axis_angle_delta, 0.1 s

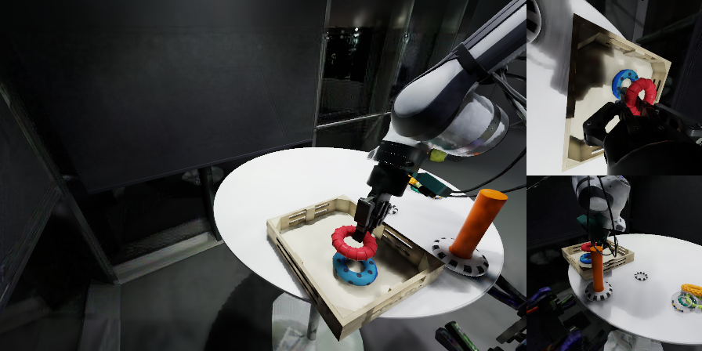R 491 182 79, -7 46 -88, -9 88 47, 28. Camera 285 553 445, 77 -42 -48, -50 -87 -4

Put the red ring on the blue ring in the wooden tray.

position: -0.4 0.2 0.2; rotation: 0.10 -0.71 0.70 1.5; gripper: 0.0
